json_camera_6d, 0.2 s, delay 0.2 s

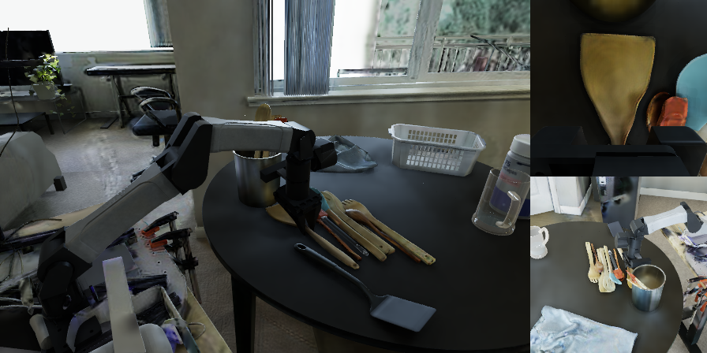R 108 133 803, 4 79 61, 83 -37 43, 25. Camera 498, -1 -89 -45
{"arm": {"position": [0.108, 0.133, 0.803], "rotation": [-0.563, -0.482, 0.672, 0.826, -0.370, 0.426], "gripper": 0.025}}

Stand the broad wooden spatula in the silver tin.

{"arm": {"position": [0.116, 0.111, 0.786], "rotation": [-0.551, -0.486, 0.678, 0.829, -0.412, 0.378], "gripper": 0.000}}
